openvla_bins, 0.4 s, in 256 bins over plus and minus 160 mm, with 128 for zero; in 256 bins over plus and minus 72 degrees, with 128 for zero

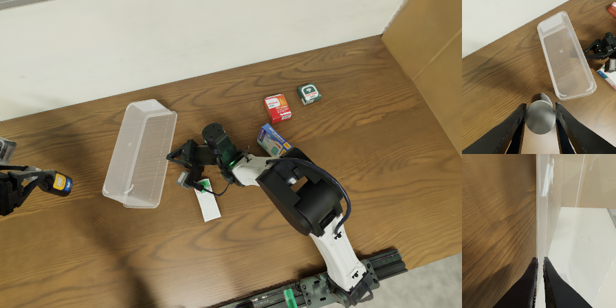R -180 11 756, -95 5 32, -32 -38 -87, 7. L -408 41 512, 22 -28 93, 95 30 -14, 30. Camera 766, 0 -36 -93

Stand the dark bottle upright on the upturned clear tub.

131 133 140 128 134 125 10 128 127 127 128 128 128 53
